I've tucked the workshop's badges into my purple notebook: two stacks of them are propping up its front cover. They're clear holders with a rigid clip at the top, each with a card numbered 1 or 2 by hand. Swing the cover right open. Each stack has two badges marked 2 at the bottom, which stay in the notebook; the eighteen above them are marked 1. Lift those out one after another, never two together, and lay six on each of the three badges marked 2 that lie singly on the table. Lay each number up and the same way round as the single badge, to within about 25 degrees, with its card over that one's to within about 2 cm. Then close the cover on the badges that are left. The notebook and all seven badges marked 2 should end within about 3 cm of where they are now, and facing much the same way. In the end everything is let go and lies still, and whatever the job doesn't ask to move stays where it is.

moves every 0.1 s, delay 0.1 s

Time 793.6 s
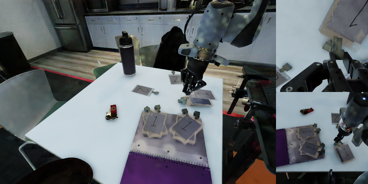C538 R550605376485599502540508409021e605446376

R487517499
R489513501
R491510502
R492507502
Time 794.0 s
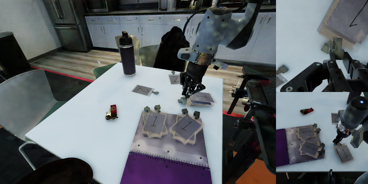C538 R550609375485599502541508409021e602449377

R492506501
R492505501
R492505501
R493505500
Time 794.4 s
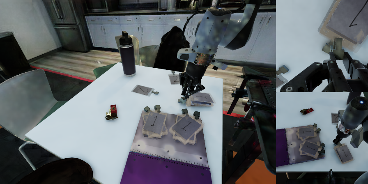C538 R549609376484599502541508409021e601450377

R495504499
R497502499
hold
hold
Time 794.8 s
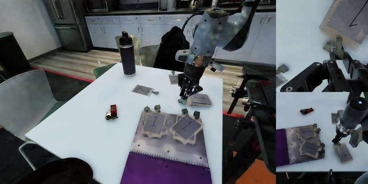C538 R547611375484599502542508409021e600451378

R502499501
R502499501
R502499501
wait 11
R501498500500500500516
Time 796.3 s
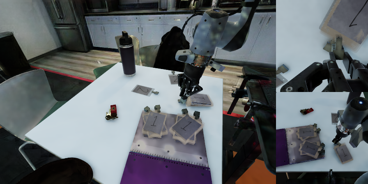C538 R547611376484599501542508409021e600452378

R501497500500500500516
R501497500500500500516
R501496500500500500507
R500490500
